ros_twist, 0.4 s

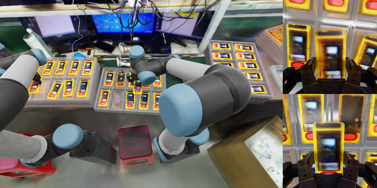R 353 -28 98, 0 0 -100, -9 -100 0, 55. L 335 600 167, 0 0 -100, 8 -100 0, 55. Camera -171 -40 925, 48 -1 -88, -3 -100 0

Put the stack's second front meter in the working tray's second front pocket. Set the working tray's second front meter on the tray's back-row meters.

right_twist: {linear: {x: 0.000, y: 0.002, z: -0.010}, angular: {x: 0.00, y: 0.00, z: 0.00}}
right_gripper: {position: 0.044}
left_twist: {linear: {x: -0.002, y: 0.002, z: -0.004}, angular: {x: 0.00, y: 0.01, z: 0.00}}
left_gripper: {position: 0.044}
